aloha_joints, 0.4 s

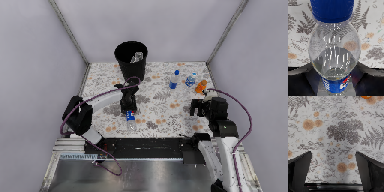R joints -2 28 39 -49 -2 -1, 188 -304 185, 79 1 -61, 1 -100 0, 87. L joints -38 94 64 -55 0 -46, 204 117 76, 7 -5 -100, 13 -99 6, 51. Camera -123 11 855, 51 1 -86, 0 -100 -1
[-0.669, 1.646, 1.109, -0.953, -0.006, -0.795, 0.59, -0.029, 0.492, 0.678, -0.851, -0.042, -0.015, 0.99]

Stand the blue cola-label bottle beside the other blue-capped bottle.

[-0.686, 1.621, 1.149, -0.841, -0.032, -0.725, 0.33, -0.029, 0.492, 0.678, -0.851, -0.042, -0.015, 1.00]
